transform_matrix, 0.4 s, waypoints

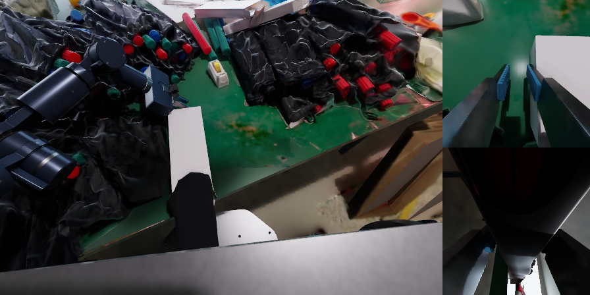R 135 35 23, 31 95 -1, 1 0 100, 38. L 650 78 35, 9 -64 -76, -99 -13 -1, 24. Base. Head -6 63. Camera 154 -7 619, 45 -5 -89, -10 -99 0
right matrix: -0.951 0.011 0.308 0.135 0.309 0.002 0.951 0.035 0.010 1.000 -0.006 0.023; gripper: 0.038
left matrix: 0.087 -0.992 0.091 0.650 -0.757 -0.125 -0.642 0.078 0.648 -0.013 -0.762 0.035; gripper: 0.024
base: 0.000 0.000 0.000
head: -0.098 1.099

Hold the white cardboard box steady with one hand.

right matrix: -0.956 0.010 0.292 0.158 0.292 0.010 0.956 0.036 0.006 1.000 -0.013 0.022; gripper: 0.000
left matrix: 0.090 -0.992 0.083 0.647 -0.753 -0.123 -0.647 0.074 0.652 -0.004 -0.758 0.036; gripper: 0.025
head: -0.099 1.095
